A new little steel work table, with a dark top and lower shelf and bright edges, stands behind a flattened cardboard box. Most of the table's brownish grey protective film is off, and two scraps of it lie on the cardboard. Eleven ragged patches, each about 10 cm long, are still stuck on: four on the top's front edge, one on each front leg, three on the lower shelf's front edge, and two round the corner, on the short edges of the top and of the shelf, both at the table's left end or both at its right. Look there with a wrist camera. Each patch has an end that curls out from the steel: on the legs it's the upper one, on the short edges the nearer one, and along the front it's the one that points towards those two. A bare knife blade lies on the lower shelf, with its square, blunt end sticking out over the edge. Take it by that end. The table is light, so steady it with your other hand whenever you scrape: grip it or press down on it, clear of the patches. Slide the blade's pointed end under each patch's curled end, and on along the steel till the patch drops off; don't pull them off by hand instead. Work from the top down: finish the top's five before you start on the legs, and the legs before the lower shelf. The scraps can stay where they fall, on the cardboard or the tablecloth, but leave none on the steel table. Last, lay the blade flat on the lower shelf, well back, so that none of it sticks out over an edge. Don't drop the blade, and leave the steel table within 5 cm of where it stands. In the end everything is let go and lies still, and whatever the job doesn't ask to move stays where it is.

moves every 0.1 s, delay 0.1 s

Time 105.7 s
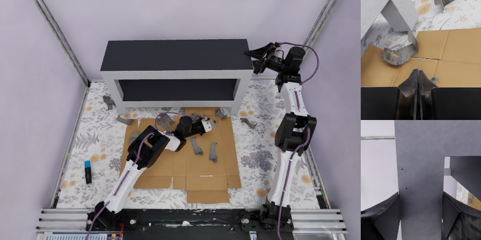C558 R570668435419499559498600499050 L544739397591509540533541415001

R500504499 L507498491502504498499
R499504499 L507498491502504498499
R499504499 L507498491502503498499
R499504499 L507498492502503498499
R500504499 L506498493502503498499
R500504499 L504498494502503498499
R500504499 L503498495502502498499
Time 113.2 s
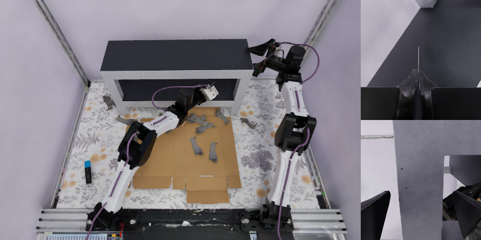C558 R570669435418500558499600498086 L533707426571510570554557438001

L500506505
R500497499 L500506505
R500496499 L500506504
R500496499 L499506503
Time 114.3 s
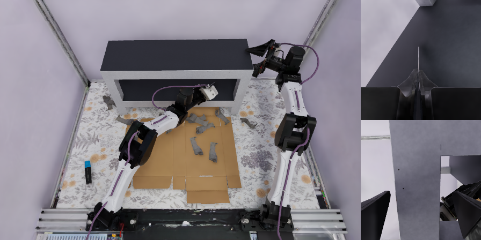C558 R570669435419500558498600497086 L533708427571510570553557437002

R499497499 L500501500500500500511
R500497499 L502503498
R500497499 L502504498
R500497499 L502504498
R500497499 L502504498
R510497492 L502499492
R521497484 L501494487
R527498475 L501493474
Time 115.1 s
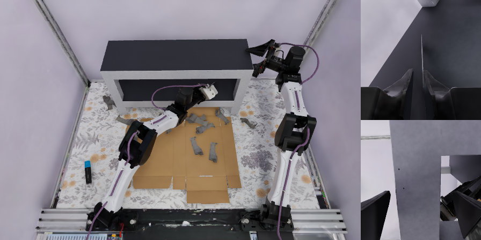C558 R571669435419500558498600497086 L533707428571509570553558438013

R532497469 L497492464
R524498463503499499500 L499491454
R512499459503497499500 L502488452
R503501456503496499500 L502483453500500498512
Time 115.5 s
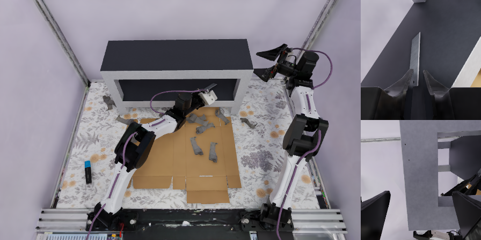C558 R581669427421501562498600495086 L532708419571512569552558437013

R499499456503496498500 L501479454501499497512
R499501462503496498500 L500477457501499497537
R501502470503497499500 L501477462501499497529
R503505478503497499500 L500469470503498495521
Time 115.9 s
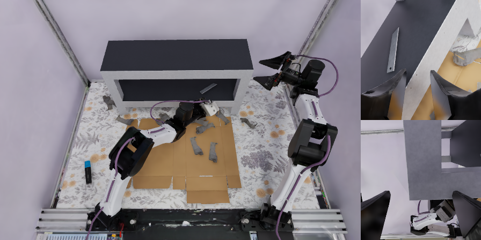C558 R580667414420501560498600496086 L532710405572517568549557434042

R502509486 L498463483505497494500
R500510493 L496462486505497493534
R499508496 L497464488505497493534
R500507497 L497468486505498494524
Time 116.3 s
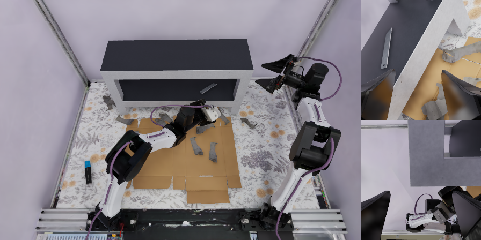C558 R581666410419500559499600499086 L532709399572517568548557434073

R500508497 L499467486505498494500
R500508497 L500467486505499493500
R500507498 L499466487505498493500
R500506499 L499466487505498493500
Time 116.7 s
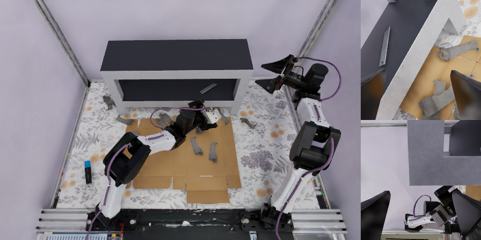C558 R581667410419500558499600499086 L532708396571518568548557434086

R501504500 L499467489505498493500
R501504501 L499468492505498493500
R501503501 L499470495505498493500
R500503502 L498471496505498494500
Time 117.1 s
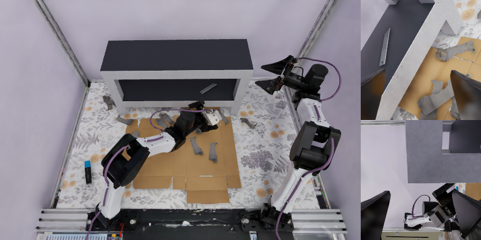C558 R581667409418500557499600499086 L532707394571517568549558434086

R500503502 L498472496504498494500
R500503502 L498472496504499494500
R500503502 L499473496504499494500
R500503502 L500480498503499495500
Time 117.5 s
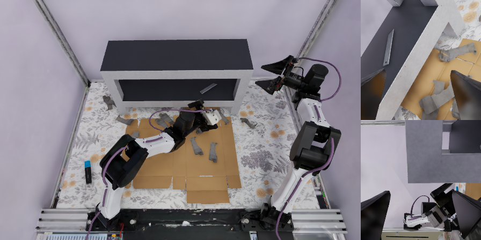C558 R581667409418500557499600499086 L532703393571514569551557436086

R500503501 L500492499
R500503501 L500503500
R500503501 L500509500
R500503501 L500508501
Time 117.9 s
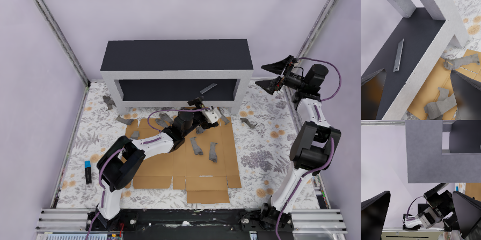C558 R581667409418500557499600499086 L532698393571509570554557438086

R500503501 L500507501
R501502501 L500507500
R501502501 L500507500
R501502501 L500507501
R500502501 L500507501
R500502501 L500507500
R500502501 L500507500
R501501501 L500506501
R500501501 L500505501
L500505501
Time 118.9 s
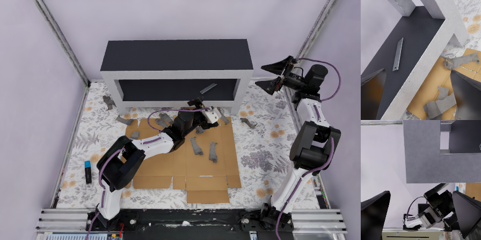C558 R581668409418500557499600499086 L532698393571510570554557438086

L500504501
L500502500
hold
hold
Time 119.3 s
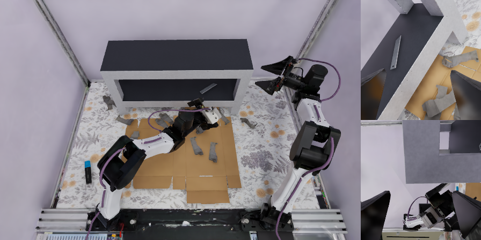C558 R581668409418500557499600498086 L532700393571511570553557437086

hold
hold
hold
hold
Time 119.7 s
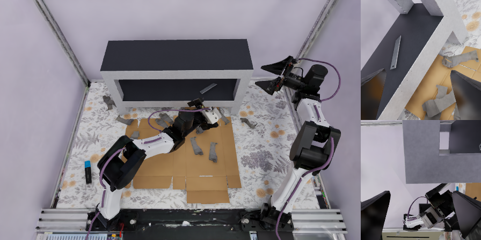C558 R581668409418500558499600498086 L532700393571511570553557437086

hold
hold
hold
hold
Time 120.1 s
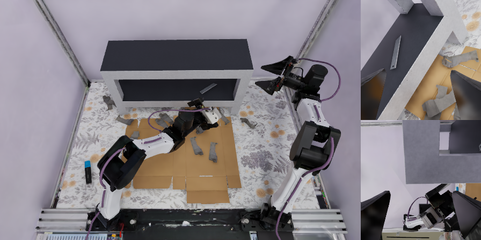C558 R581668409418500558499600498086 L532700393571511570553557437086

hold
hold
hold
hold
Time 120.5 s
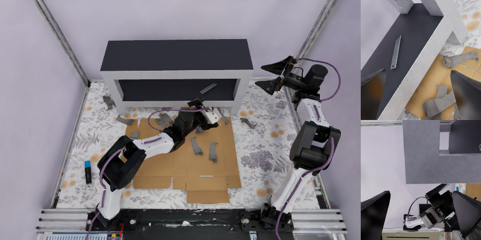C558 R581668409418500558499600498086 L532700393571511570553557437086

done
